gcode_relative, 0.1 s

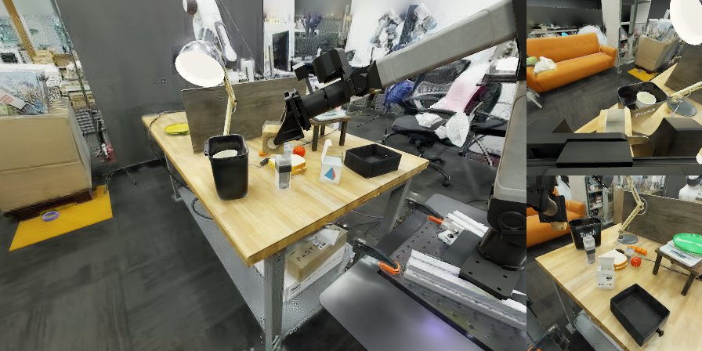R 465 182 237, 59 70 -40, 76 -65 -1, 56. Camera 22 557 455, 70 -51 -50, -60 -80 -2

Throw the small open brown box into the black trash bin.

G91 G1 X7.8 Y-0.3 Z0.8 A0.0 B0.0 C-3.8 S52.3
